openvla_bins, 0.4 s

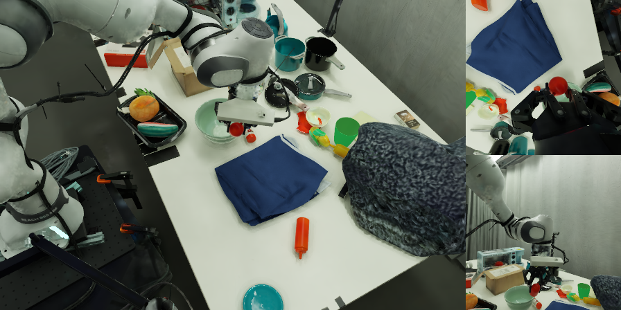R 10 -74 1012, -12 55 83, -99 -13 -5, 41. Camera 929, 0 -58 -81

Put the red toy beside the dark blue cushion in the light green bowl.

116 96 146 144 125 117 3
